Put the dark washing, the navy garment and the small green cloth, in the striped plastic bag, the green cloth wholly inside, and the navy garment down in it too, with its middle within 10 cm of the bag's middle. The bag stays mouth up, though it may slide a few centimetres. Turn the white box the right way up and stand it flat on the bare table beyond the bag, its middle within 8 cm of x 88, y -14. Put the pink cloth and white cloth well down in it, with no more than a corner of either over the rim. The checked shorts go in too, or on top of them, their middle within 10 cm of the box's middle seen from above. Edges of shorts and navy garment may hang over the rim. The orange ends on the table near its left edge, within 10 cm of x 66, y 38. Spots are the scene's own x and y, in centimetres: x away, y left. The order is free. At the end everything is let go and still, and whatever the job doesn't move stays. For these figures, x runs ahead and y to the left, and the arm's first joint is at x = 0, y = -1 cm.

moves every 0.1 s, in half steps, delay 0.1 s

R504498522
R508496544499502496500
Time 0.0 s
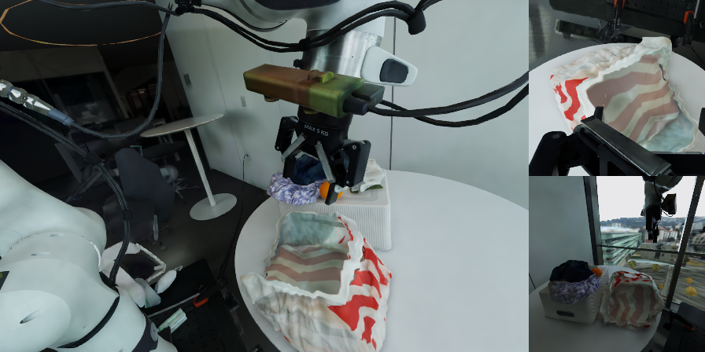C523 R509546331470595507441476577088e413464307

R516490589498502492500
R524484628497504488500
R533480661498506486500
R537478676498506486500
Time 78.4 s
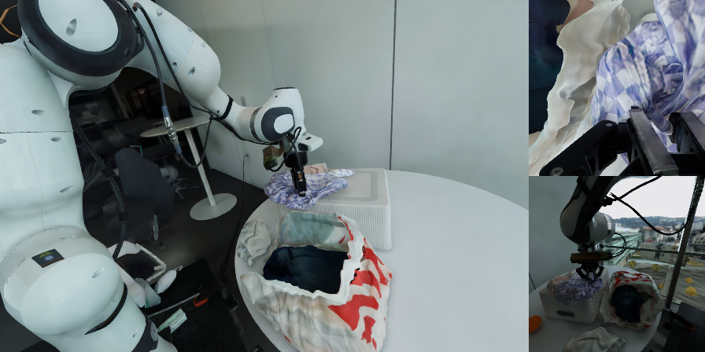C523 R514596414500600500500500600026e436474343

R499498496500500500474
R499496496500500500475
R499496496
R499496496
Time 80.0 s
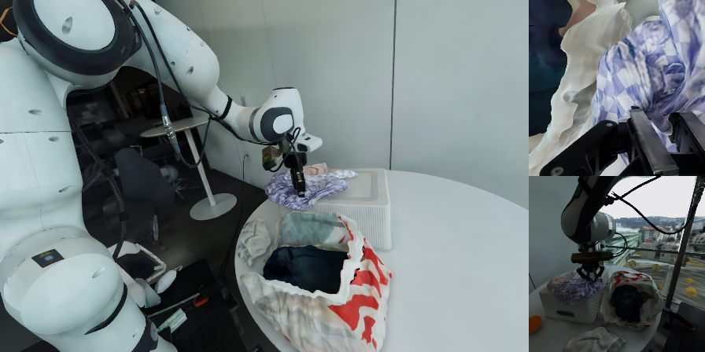C523 R514595414500600500500500600026e435473342

R501376498
R505342495496500501480
R508326492496500499485
R516322483496502499488
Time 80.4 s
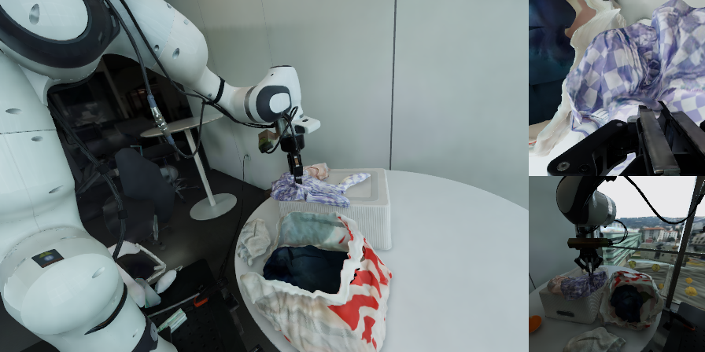C523 R513579414499600502499498600011e432470337

R523324477496504499490
R530330471494504500490
R537334467493504498490
R537346469493502498490
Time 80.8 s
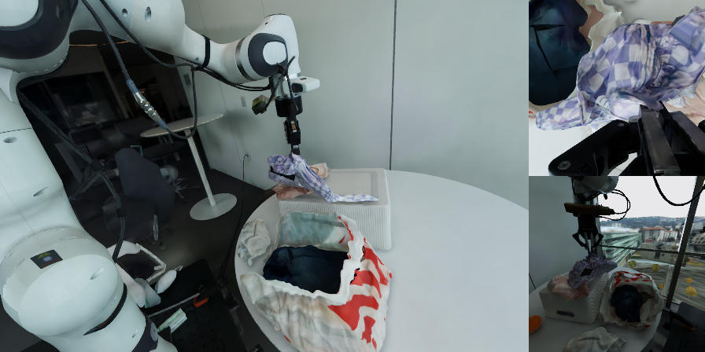C523 R515553411499600502500498600010e427467330

R538358473493500498490
R532392481494500500490
R528422488494500500490
R521458494494500500490
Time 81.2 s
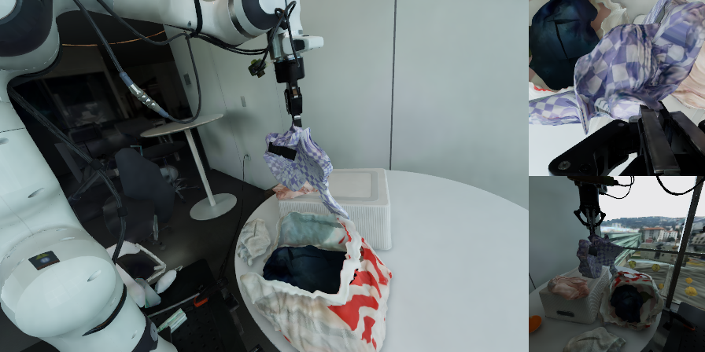C523 R519532407500600502500498600010e427467327

R517480502494500500490
R516494504494500500490
R516500504494500500491
R516500504494500500491
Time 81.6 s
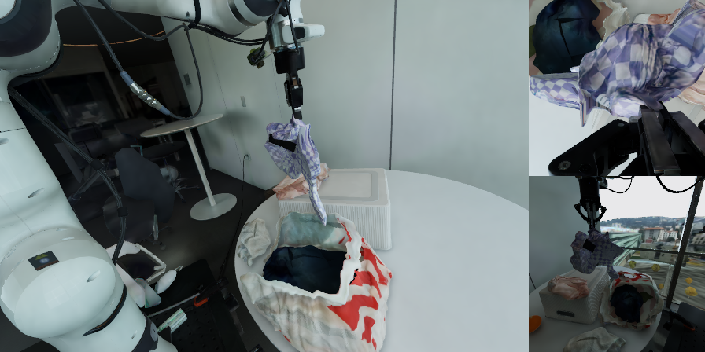C523 R519529406500600502500498600010e427467327

R513498503494500500491
R513498503
R511498503
R507498502
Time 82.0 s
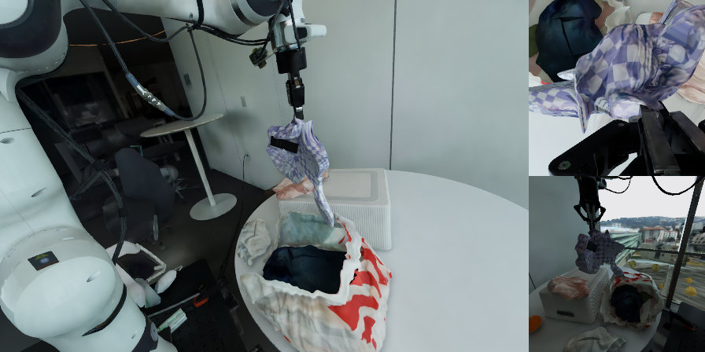C523 R521529406500600500501500600010e428467329

hold
hold
R496498499
R496500499
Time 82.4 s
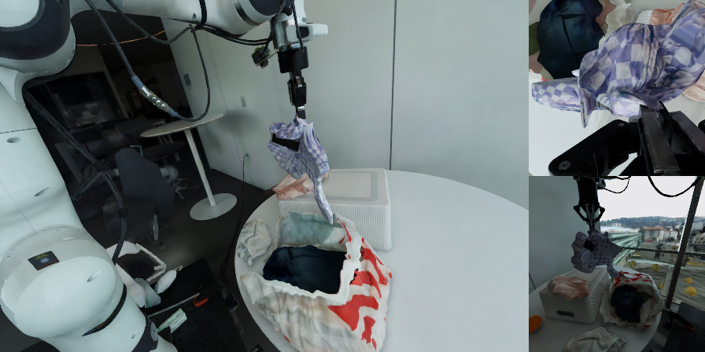C523 R522529407500600499501501600010e429468330

R496500499
R495500497
R495500497
R495500497
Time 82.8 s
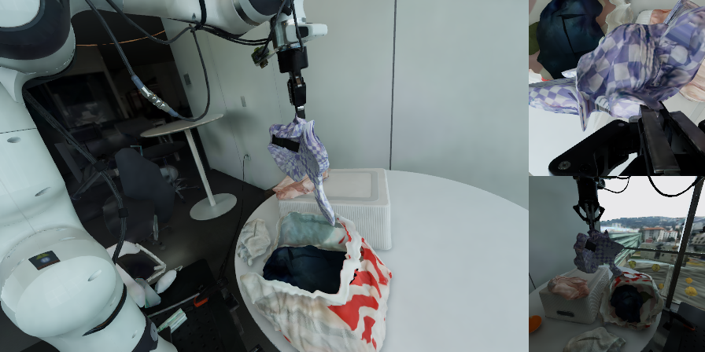C523 R521529407500600499500501600010e429468330

R495500497
R495500497
R495500497
R495500497
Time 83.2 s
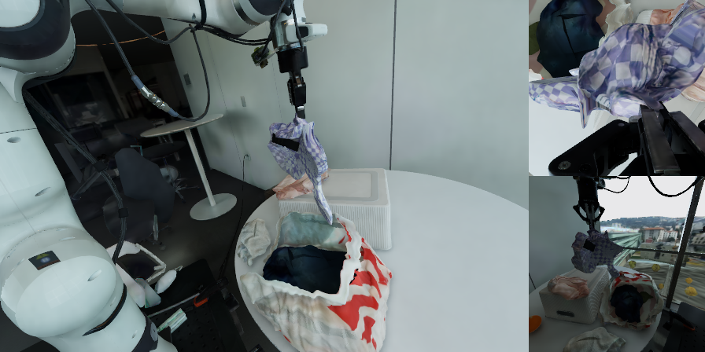C523 R521528407500600499500501600010e429468330

R497502497
R498502499
hold
hold
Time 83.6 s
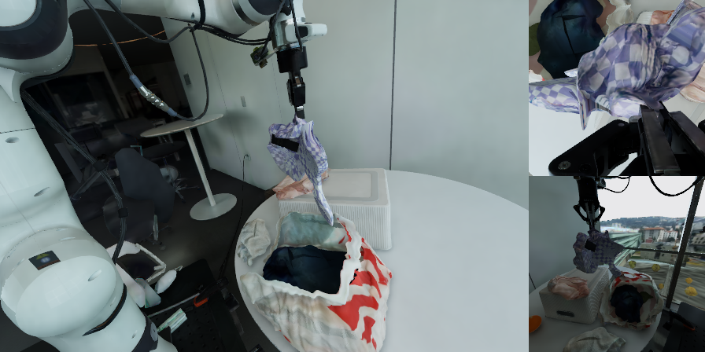C523 R521528407500600499500501600010e429468330

hold
hold
hold
hold
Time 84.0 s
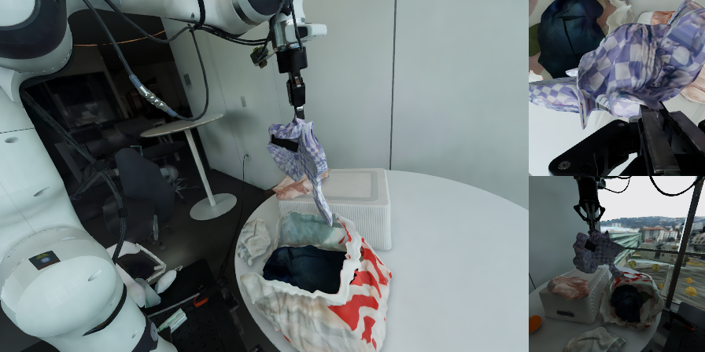C523 R521529406500600499500501600010e429468330

hold
hold
hold
hold
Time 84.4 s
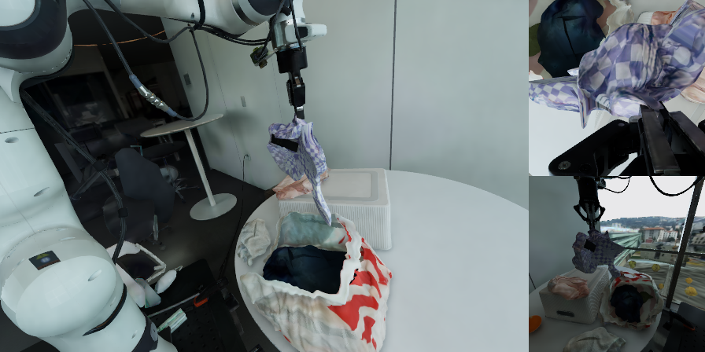C523 R521529406500600499500501600010e429468330

hold
hold
hold
hold
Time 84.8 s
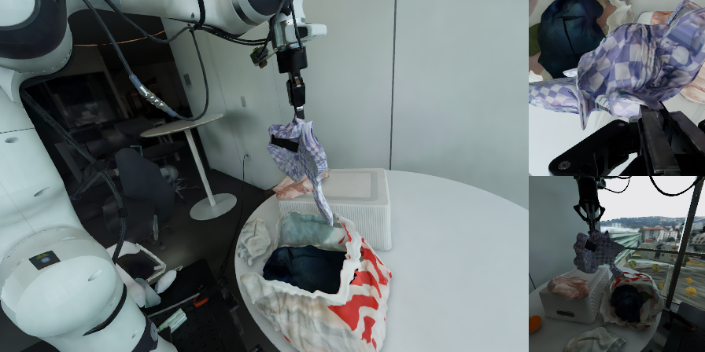C523 R521529406500600499500501600010e429468330

hold
hold
hold
hold
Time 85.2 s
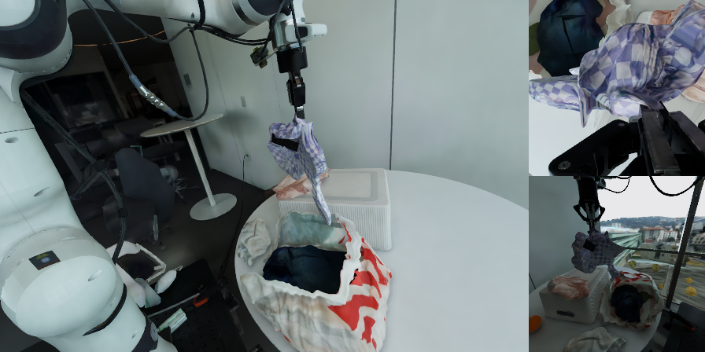C523 R521529407500600500500500600010e429468330

hold
hold
hold
hold
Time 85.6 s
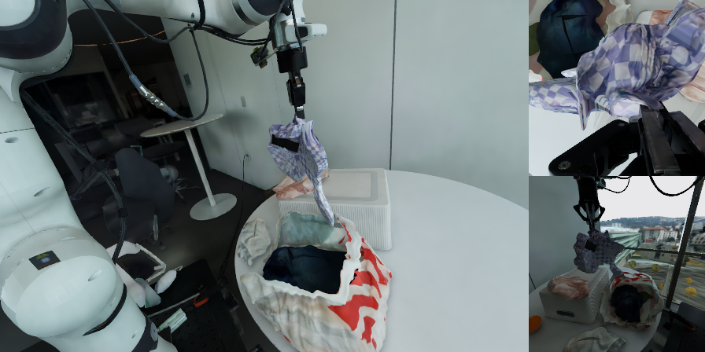C523 R521528407500600500500500600010e429468330

hold
hold
hold
hold
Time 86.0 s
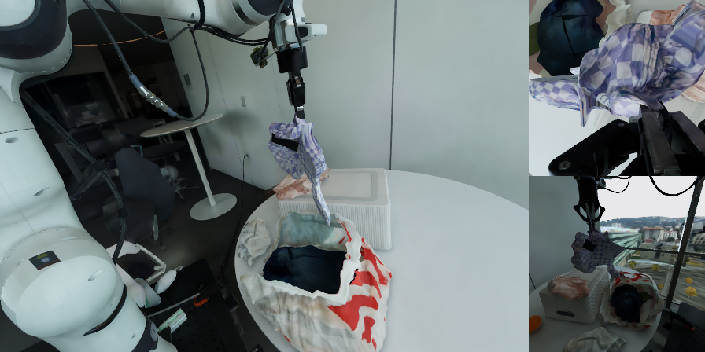C523 R521528407500600500500500600010e429468330

hold
hold
hold
hold
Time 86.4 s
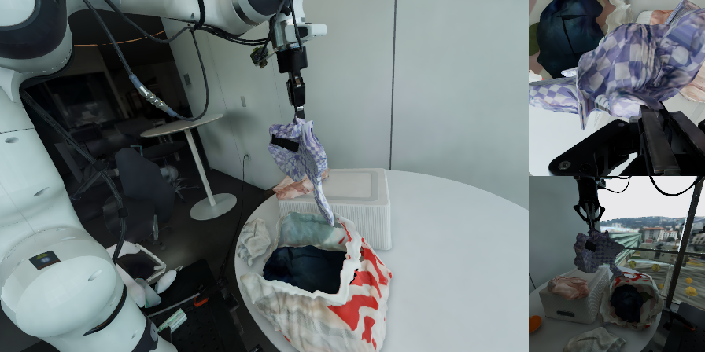C523 R521528407500600500500500600010e429468330

hold
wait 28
R512482491
R522464482
R556442454499504498491
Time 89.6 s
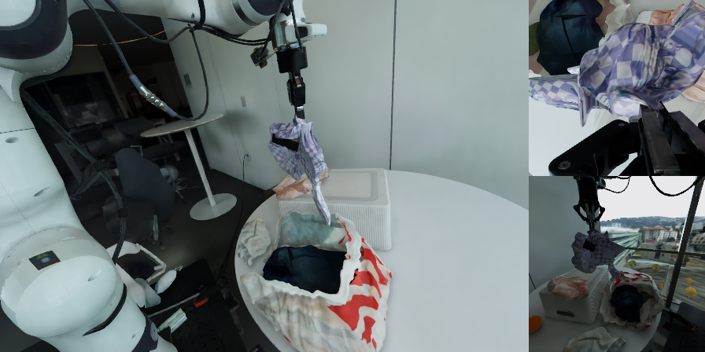C523 R521528407500600500501500600010e429468330

R584428426499508498491
R611444397501514496491
R628468383501518496491
R633490379503522495491
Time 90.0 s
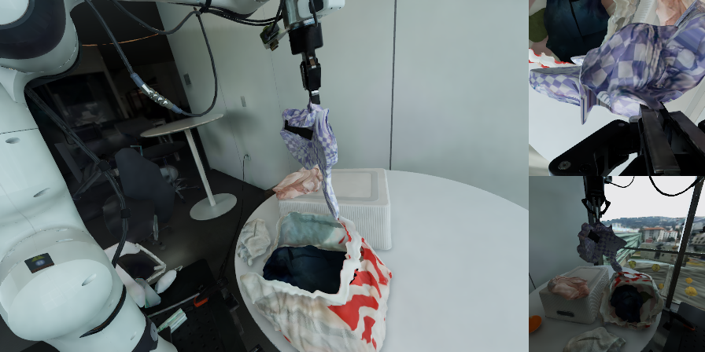C523 R533519396505600502508498600010e431468329

R634504383503524495491
R636506391506524492491
R637506395508524492491
R638510397508524492491
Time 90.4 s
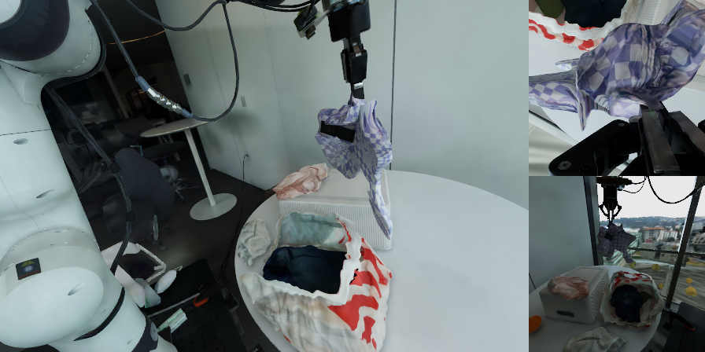C523 R553519376509600501523497597010e438470329

R640514396508524492491
R633542402509522494491
R626570408507520494491
R599610430504514501491
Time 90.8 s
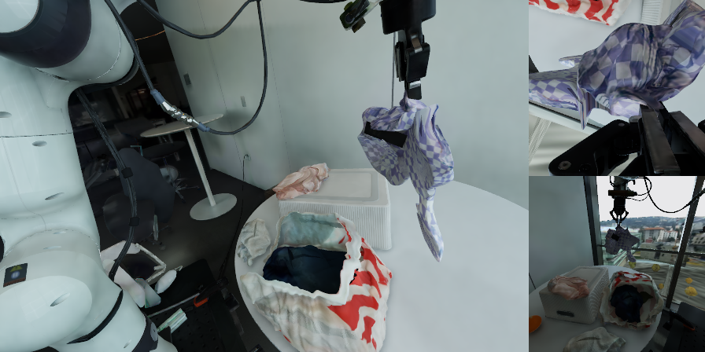C523 R572523359514599501537493593010e446474329

R577638446503510503491
R546660471502506508491
R522672484503502510491
R506676490503500512491
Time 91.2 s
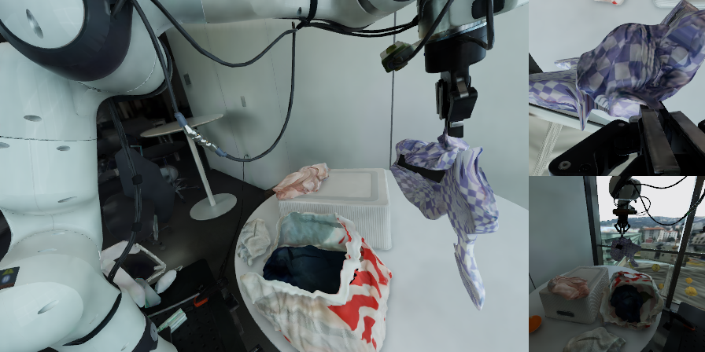C523 R583544350513599499544495590010e455480331

R497674490504500514491
R495672483506500513491
R496670476505502511491
R494662464506506509491
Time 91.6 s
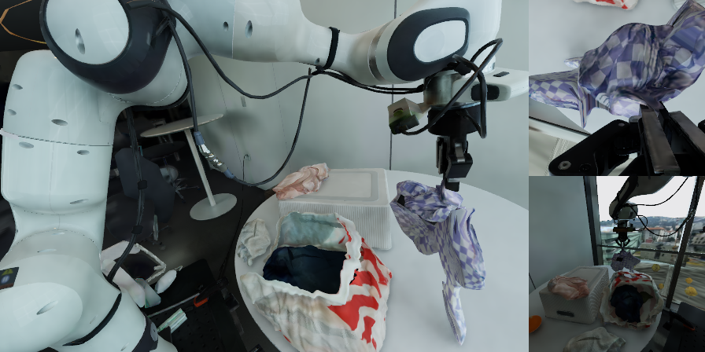C523 R583571348506600498546499589010e461485334

R493656452506508509491
R491640442506510507491
R491628436507512504491
R492620434507514504491
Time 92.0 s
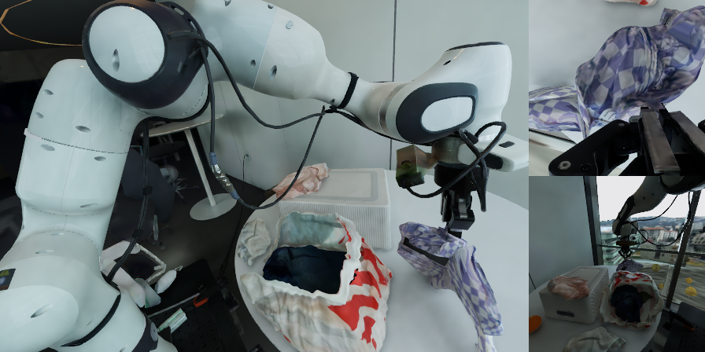C523 R583595340502600497551502586010e467491335

R490618432507516504491
R491616428507516502491
R492616425507518502491
R492602423506518500491
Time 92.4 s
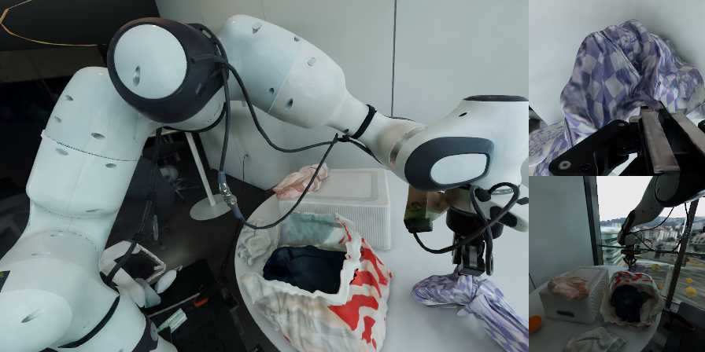C523 R581612329500600497559503581010e472497334

R492588425506518500491
R487584427507516502491
R484586426505516503491
R484580434505514503491
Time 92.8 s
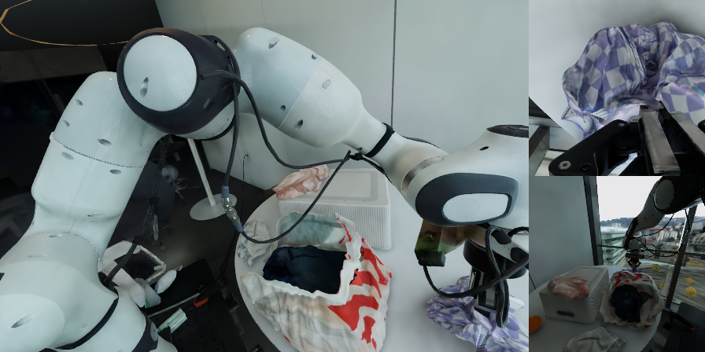C523 R582620318501600498566501575009e475500331

R482574443503512503491
R483562461503508503491
R491538482
R497518497504500501540
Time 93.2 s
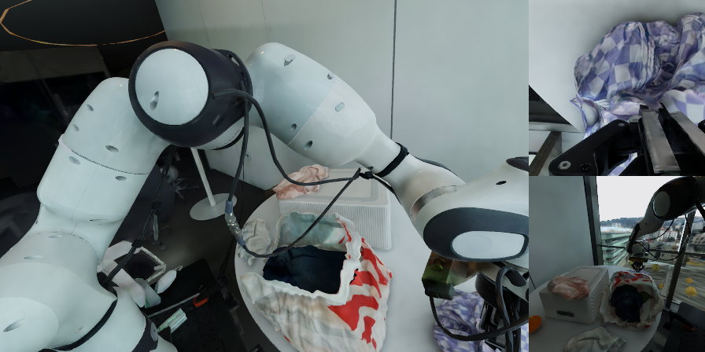C523 R580629309499600497571502571010e478504329

R499508502506500498540
R499508502506500498540
R499506502506500498540
R498506501504498501540
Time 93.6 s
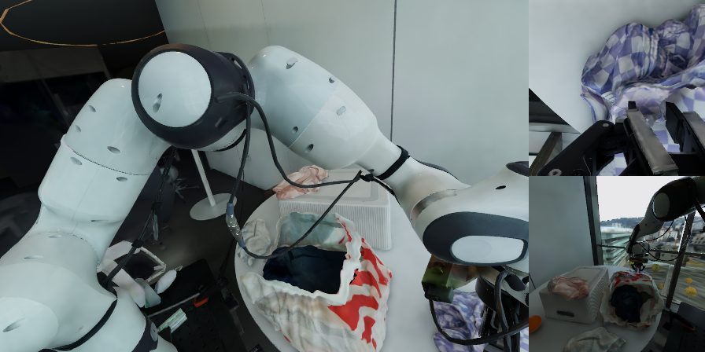C523 R580630309500600498571502570035e478504329

R495508503504498501540
R497504503502498501538
R497504503502500501528
R497502503501498502520
